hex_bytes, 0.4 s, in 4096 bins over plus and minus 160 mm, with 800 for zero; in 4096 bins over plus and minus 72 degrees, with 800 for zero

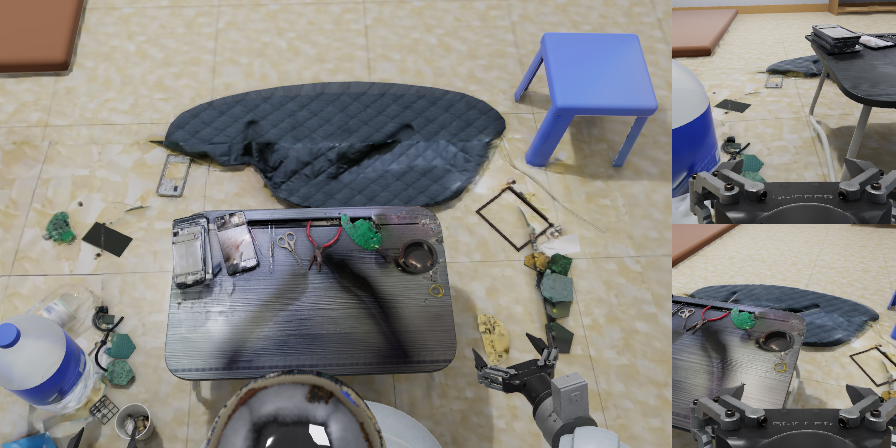R 299 1092 348, -23 59 77, 96 0 29, 102. L -445 1289 231, 4 46 89, 100 1 -5, 102. Camera 1542, 0 88 47, 100 0 0

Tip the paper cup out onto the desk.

8008008008008008000003BE7BB99C82B83E7EF000
